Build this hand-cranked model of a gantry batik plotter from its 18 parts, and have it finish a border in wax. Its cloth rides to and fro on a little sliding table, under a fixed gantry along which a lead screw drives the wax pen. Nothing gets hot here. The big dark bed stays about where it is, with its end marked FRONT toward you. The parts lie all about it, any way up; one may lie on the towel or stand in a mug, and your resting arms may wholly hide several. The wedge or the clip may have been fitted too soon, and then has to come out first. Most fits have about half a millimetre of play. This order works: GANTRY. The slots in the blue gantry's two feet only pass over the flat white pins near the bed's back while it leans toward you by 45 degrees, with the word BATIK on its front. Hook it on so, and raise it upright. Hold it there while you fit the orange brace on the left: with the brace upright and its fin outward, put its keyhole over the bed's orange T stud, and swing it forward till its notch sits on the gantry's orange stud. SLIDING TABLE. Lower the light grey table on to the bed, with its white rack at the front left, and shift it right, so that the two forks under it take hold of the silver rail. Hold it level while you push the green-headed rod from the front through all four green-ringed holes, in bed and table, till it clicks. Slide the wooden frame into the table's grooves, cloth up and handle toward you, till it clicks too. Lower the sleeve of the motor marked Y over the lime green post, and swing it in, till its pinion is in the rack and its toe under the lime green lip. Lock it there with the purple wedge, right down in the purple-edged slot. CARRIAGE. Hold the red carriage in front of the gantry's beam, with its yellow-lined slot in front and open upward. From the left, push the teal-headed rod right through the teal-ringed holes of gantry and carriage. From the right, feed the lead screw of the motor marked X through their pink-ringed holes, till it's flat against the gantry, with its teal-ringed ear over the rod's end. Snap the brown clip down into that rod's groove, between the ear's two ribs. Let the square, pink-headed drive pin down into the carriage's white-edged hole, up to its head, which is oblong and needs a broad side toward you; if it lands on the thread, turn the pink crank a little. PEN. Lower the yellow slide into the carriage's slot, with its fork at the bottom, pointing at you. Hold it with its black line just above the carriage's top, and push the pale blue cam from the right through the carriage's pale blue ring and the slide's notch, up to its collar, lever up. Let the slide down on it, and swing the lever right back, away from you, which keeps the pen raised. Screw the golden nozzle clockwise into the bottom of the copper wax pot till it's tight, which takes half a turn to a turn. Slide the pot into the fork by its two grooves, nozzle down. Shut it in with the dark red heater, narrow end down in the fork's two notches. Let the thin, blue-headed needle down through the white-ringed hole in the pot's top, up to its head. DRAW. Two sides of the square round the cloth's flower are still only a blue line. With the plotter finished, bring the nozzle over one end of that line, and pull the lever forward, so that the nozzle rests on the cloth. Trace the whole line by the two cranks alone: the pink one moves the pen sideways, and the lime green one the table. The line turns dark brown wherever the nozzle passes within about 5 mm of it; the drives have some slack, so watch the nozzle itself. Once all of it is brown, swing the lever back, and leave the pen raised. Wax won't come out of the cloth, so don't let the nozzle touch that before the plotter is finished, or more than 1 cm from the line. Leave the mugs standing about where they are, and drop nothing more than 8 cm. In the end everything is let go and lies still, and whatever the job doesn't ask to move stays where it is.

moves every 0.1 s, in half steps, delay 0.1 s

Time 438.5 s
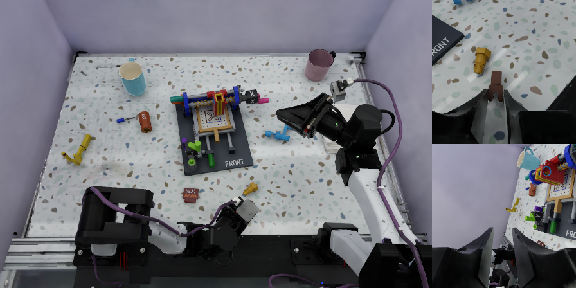C561 R540665366422505563526593525030 L523724325564529571573509432021

R497478501512500498500 L523364547519504462490
R498484499509500500500 L522360549521506461490
R498492499 L519362547521506461490
L517348560522506459490
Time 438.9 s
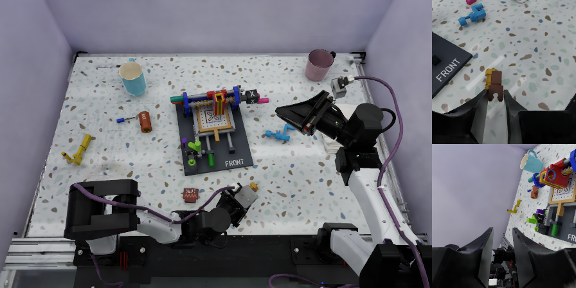C561 R539663367422503563527592529030 L524718329569525568569508428021

L515358550519500460490
L519348547520502459490
L524340550522504459490
L522348545521502461490
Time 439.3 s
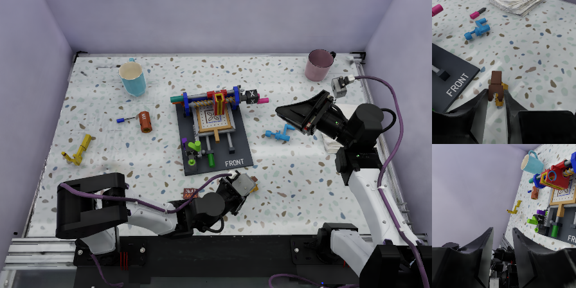C561 R539663367422502563527592529030 L525711336573521565566507425021

L518356538519498460490
L517370525520498465490
L514362539520500463490
L512340558524500460490
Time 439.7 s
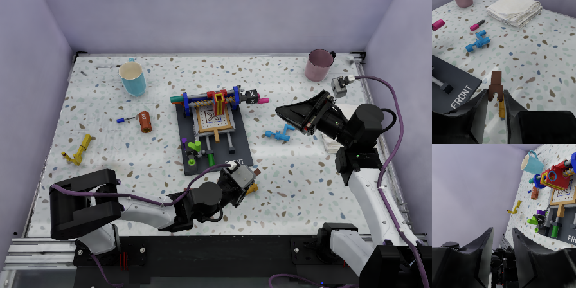C561 R539663367422502563527592529030 L526706339575518563563506423021

L508340556524498460490
L507350540523496462490
L509352534525500463490
L508342547526502461490
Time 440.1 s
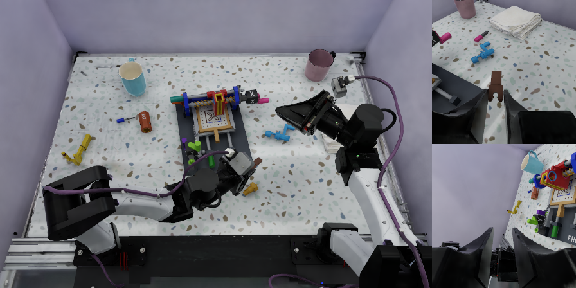C561 R539663367422502563527592529030 L526701344577514562562505422021

L506344546526500461490
L502350540525496463490
L502342536528500462490
L502354529527498464490
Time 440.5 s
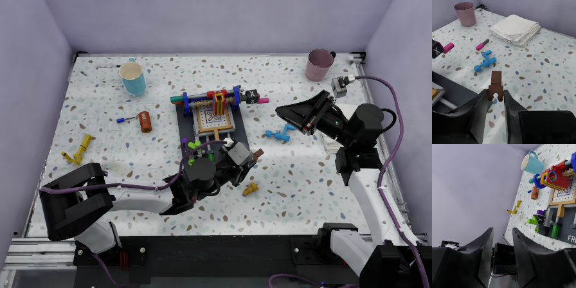C561 R539663367422502563527592529030 L527696348579511560560504420021

L501356529527496464490
L497346538528496462490
L496350533527496464490
L495352533527494464490
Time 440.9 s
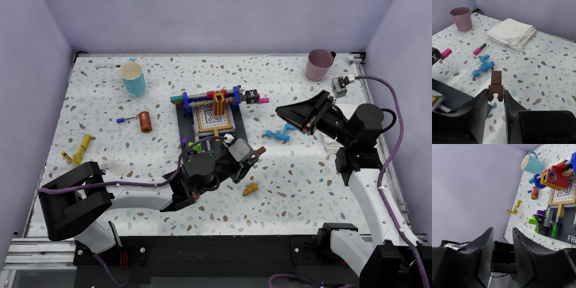C561 R539663367422502563527592529030 L528693351581509558558503418021

L495358526526492465490
R501506498 L493356532529492464490
R501504498 L492358534528490466490
R501504498 L490360533528490466490
